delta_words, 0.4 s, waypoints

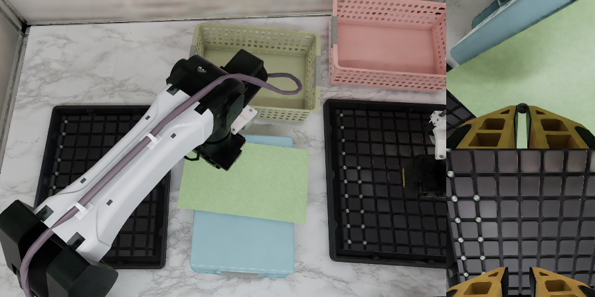R 352 564 126, 0 99 16, 100 0 -4, 18. L -23 572 177, -1 100 -2, 81 0 -59, 7. Camera 694, -1 95 32, 100 1 0

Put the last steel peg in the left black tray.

R right 0 open 1 L left 172 up 14 near 7 tipaway 1 ccw 16 close 5
